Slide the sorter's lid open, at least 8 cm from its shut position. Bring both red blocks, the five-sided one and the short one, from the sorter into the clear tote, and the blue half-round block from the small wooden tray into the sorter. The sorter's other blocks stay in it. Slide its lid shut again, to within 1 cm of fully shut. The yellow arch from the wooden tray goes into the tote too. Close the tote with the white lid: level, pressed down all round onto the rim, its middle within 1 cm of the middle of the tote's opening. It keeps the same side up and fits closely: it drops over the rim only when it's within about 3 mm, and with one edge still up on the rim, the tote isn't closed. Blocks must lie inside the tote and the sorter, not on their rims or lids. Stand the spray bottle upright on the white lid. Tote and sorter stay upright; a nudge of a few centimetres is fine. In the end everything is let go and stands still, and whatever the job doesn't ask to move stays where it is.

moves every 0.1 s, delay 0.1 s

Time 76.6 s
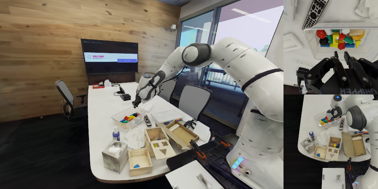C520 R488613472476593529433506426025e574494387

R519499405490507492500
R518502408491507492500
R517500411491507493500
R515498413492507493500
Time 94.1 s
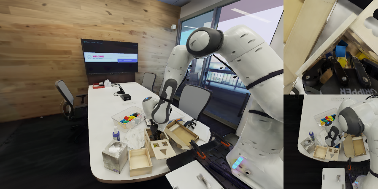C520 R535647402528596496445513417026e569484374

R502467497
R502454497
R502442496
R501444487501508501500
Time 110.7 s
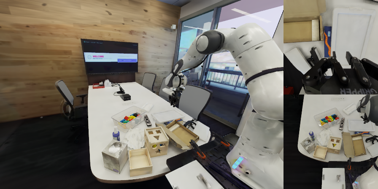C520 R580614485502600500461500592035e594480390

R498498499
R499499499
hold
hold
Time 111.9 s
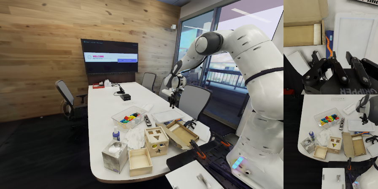C520 R578619482500600496460504592035e594482392

R493551499502503498500
R493551502502503498500
R494547504502503498500
R495541506503503498500
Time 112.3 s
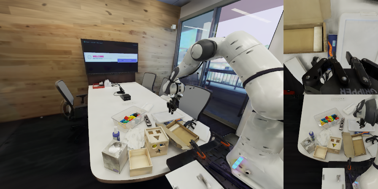C520 R576633478501600494461506592035e591489395

R497536507503503498500
R498531508504503498500
R499526509504502499500
R499523509504502499500
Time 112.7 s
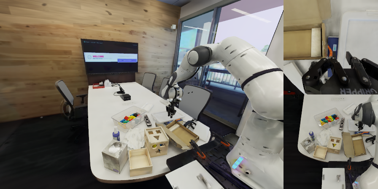C520 R575643478502600493462507592035e589496398

R500520509504502499500
R500518509504502499500
R500516508504502499500
R500515507503502499500
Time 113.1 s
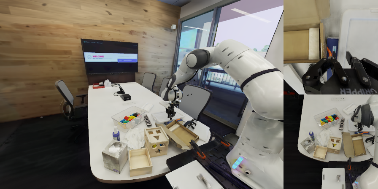C520 R575647478502600493462507592035e588499400

R500515507503502500500
R500514507504502500500
R501512507504502499500
R501509507504502499500
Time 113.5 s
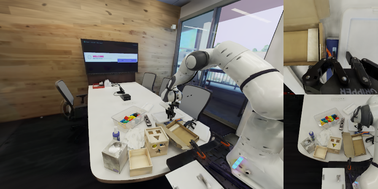C520 R575649478502600493462507592035e588501400

R500507507504502499494
R500506507504502499494
R500506507503502499500
R501506505
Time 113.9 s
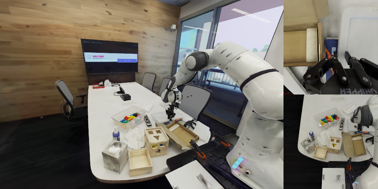C520 R575650478502600494463506593029e588502401

R501505503
R501505502
R501503501
hold
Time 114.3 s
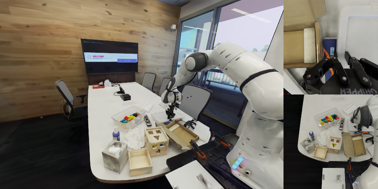C520 R575651480502600496464505593029e588503401

hold
hold
R501501499500499499493
R501501499500499499493
R501501499500499499495
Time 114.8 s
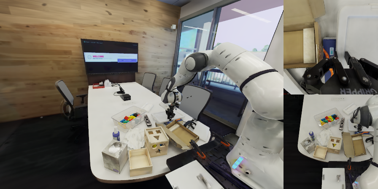C520 R575651480502600496464504593024e588503401

R502501499
R502501499
R502501499
R502501499
R502501499
R502501499
R502501499
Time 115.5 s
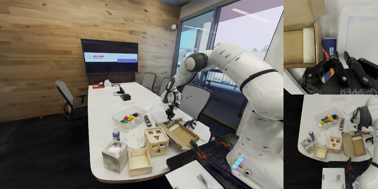C520 R575651480503600496463504593023e587503401

R502501499500500500489
R502501499500500500489
R502501499500500500489
R502501499
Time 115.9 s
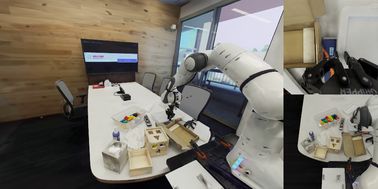C520 R575651480503600496463504593023e587502401

R502501499
R502501499
R502501499
R502501499
R502501499
R502501499
R502501499
R502501499
R502501499
R502501499
R502501499
R502501499
R502501499
R502501499
R502501499
R502501499
R502501499
R502501499
R502492499
R502482499
R501460498
R501438498
R490419495499499501490
R488427491
R481422486498499502490
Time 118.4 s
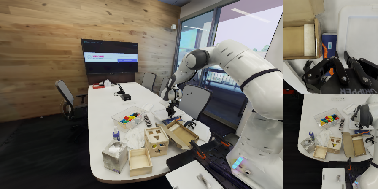C520 R575642482504600498461503592023e587498398

R473435482498498502490
R465445479498496502490
R459452478498495502490
R455463478498494502490
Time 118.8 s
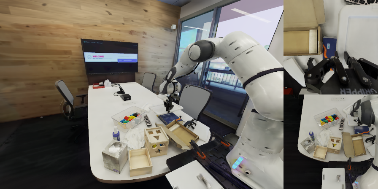C520 R567628481504600498458503591023e586489393

R453471479498494502490
R451476480499493502490
R464479485499495502490
R462479488499495502490
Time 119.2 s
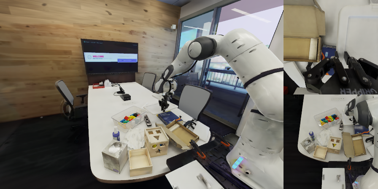C520 R554624477504600499451503587023e583487389

R460479490499495502490
R453480490498494502490
R462481492498496502490
R460484493498495502490
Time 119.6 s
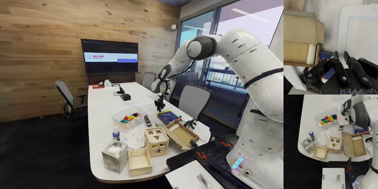C520 R542623473503600499444503583023e579487387

R458486493499495501490
R452487492499494501490
R461487494499495501490
R458487494499495501490
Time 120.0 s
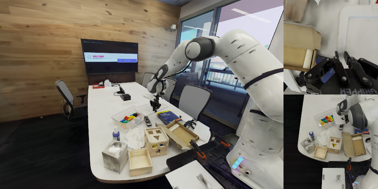C520 R531623471503600499439502579023e576489386

R456486494499495501490
R451486493499494502490
R460485495498495502490
R459486494498495501490
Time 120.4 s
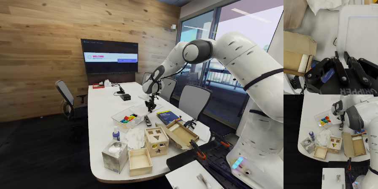C520 R520623468502600500434501575023e572492385

R457486495499495501490
R451486494499494501490
R459486495499495501490
R457486494499495501490
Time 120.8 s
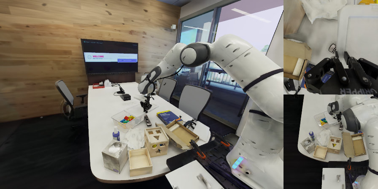C520 R509623466502600500429501570023e569496384

R455486494499494501490
R450486493499494501490
R460485495499496501490
R462489495499496501490
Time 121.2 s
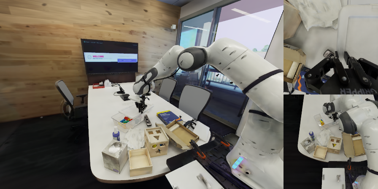C520 R498623464502600501424501565023e566501384

R465491496498497501490
R467492496498497502490
R468492496499498502490
R473493496
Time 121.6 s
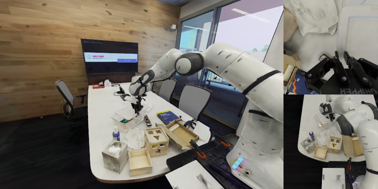C520 R491625463502600500422501563023e563506383

R477492496
R480491496
R482489497
R483488497
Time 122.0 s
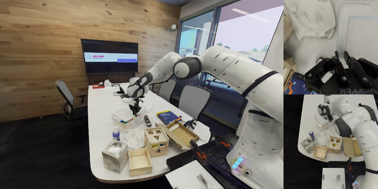C520 R487628462501600501421500562023e561510383

R483488497
R483488496
R485487497
R488485497
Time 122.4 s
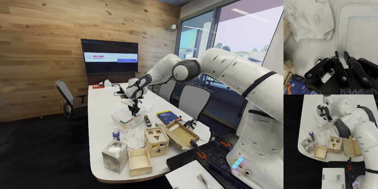C520 R484630461501600501421500562023e560513383

R490483498
R491482498
R491482498
R492482498
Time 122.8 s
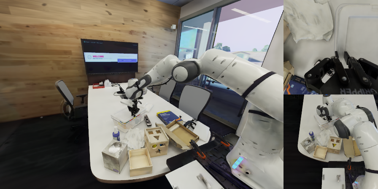C520 R484630461501600501421500562023e560514383

R493484498
R496488498
R499492498
R501495498
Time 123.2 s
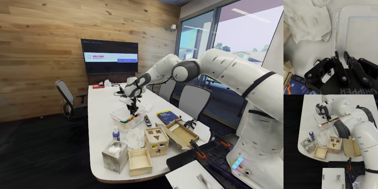C520 R481626461501600501422500562023e560514383

R502498499
R503499499
R502500499
R502500498
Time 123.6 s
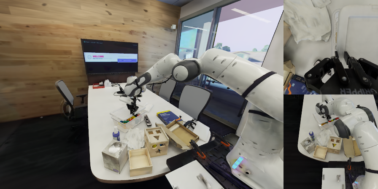C520 R481626461500600500422500563023e560513383

R501500498
R501500498
R502500498
R502500499
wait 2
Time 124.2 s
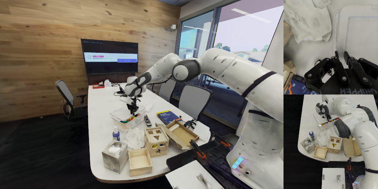C520 R482626460501600499422501563023e560513383

hold
hold
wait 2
R502504497502499501490
R505508493504499501490
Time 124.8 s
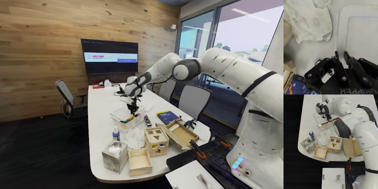C520 R482626460501600499422501563023e561512383

R507511490505499502490
R509512488506499502490
R508511491504499501490
R507510496503500500490
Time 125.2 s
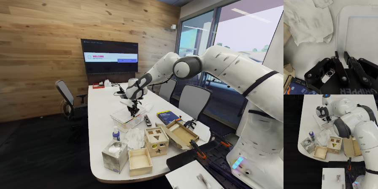C520 R483630457498600503421497562023e560509382

R505509501
R503509504
R502507505
R500505506
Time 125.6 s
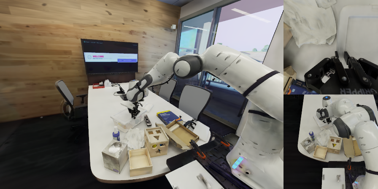C520 R485632455499600503421497562023e560508381

R498503508
R497503511
R496503512
R495503514
R495503514
R495503513
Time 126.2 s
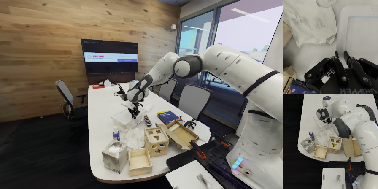C520 R485632456499600503421497562023e560508381

R495506512501500500490
R495509511499500499490
R496511510498500498490
R496513510497500498490
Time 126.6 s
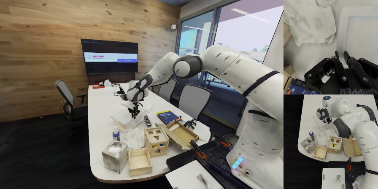C520 R485632456499600503421498562023e560509382

R495514509496500498490
R495514509496500498490
R494513508496500499490
R495513507
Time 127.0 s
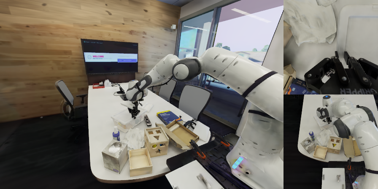C520 R485633457501600500421501562023e560512383

R496513505
R495511505
R495508504
R494506504
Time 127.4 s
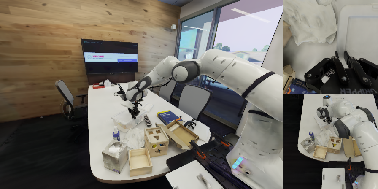C520 R485635457502600499421502562023e560515384

R494505504
R494504504
R494504504
R495504503
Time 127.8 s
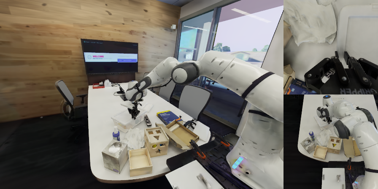C520 R484635458503600497421504562023e560516384

R496504502
R496504502
R496504501
R497504501
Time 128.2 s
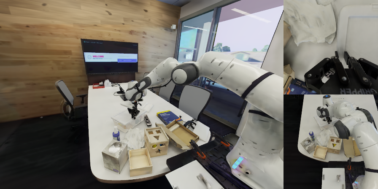C520 R484635458503600497421504562023e560517384

R497504501
R497504501
R497504501
R497504501
R497504501
R497504501
R497504501
R497502501
R497500501
R497500501501500502514
R497500501501500502513
R497500501501500502513
